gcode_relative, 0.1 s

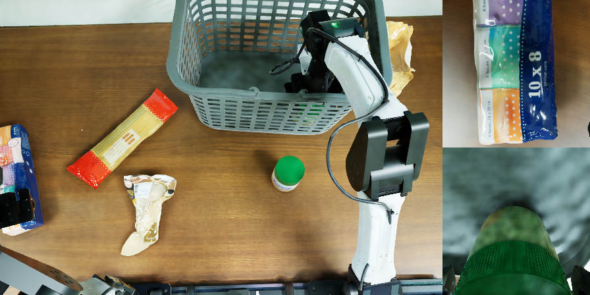R 432 -184 91, -3 0 -100, 15 -99 0, 88. L 190 507 92, 28 13 -95, 30 -95 -4, 110. Camera 26 36 893, 36 0 -93, -2 -100 -1

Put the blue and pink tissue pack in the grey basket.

T1 G91 G1 X0.0 Y0.0 Z0.0 A0.0 B0.0 C0.0 S88.7
T2 G91 G1 X0.7 Y0.9 Z-5.2 A-0.2 B0.1 C0.3 S109.6
